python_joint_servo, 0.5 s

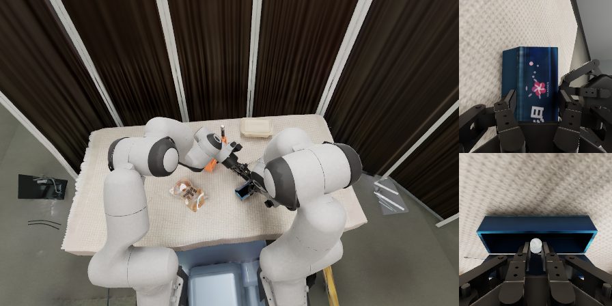R joints 12 5 -1 -157 141 161 -26, 388 -172 60, 49 31 -81, -54 84 -1, 15. L joints -3 40 -26 -111 -49 123 15, 422 -154 69, -49 -68 -54, -48 -31 82, 54. Camera -172 -26 1158, 57 -3 -82, -7 -100 -1
right.servo_j([0.216, 0.086, -0.022, -2.732, 2.461, 2.805, -0.452])
right.gripper.move(0.015)
left.servo_j([-0.046, 0.702, -0.447, -1.941, -0.855, 2.146, 0.262])
left.gripper.move(0.054)

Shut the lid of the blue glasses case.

right.servo_j([0.216, 0.144, -0.021, -2.702, 2.462, 2.790, -0.458])
right.gripper.move(0.032)
left.gripper.move(0.014)
